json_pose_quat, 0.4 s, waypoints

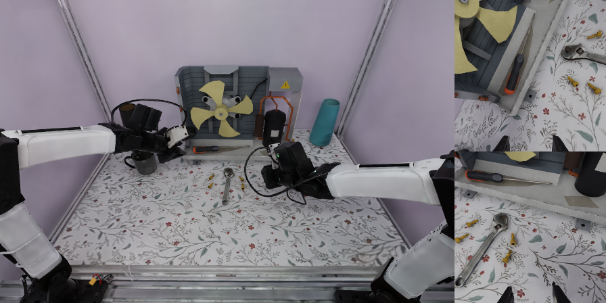R 345 -150 139, 75 30 -59, 36 -93 -2, 34. L 410 155 180, 61 -45 -66, -79 -40 -46, 37. Camera -176 -38 661, 77 4 -64, 4 -100 -1
{"right": {"position": [0.345, -0.150, 0.139], "rotation": [0.092, -0.877, -0.159, -0.444], "gripper": 0.034}, "left": {"position": [0.410, 0.155, 0.180], "rotation": [0.005, -0.728, 0.547, -0.413], "gripper": 0.037}}

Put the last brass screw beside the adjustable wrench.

{"left": {"position": [0.411, 0.154, 0.178], "rotation": [0.007, -0.728, 0.548, -0.413], "gripper": 0.038}}
